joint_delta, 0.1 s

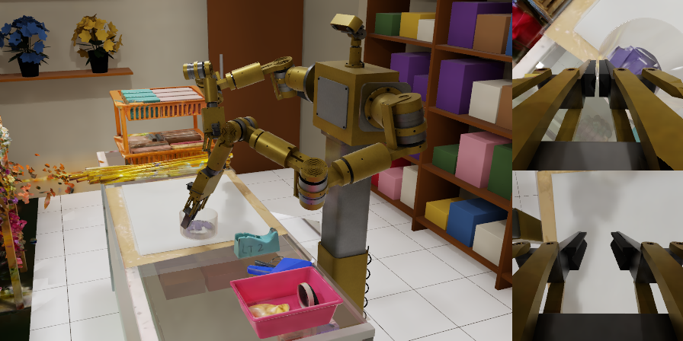R joints -20 62 49 -87 74 109 -24, 427 -153 199, 3 34 -94, 100 -7 0, 34. L joints 14 73 -27 -65 -63 78 -7, 623 156 131, 30 -36 -88, -77 -64 0, 4. Camera 945 1675 872, -33 -88 -34, -94 35 0

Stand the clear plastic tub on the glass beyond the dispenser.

R500500500500500500500501 L504439477516481498554496
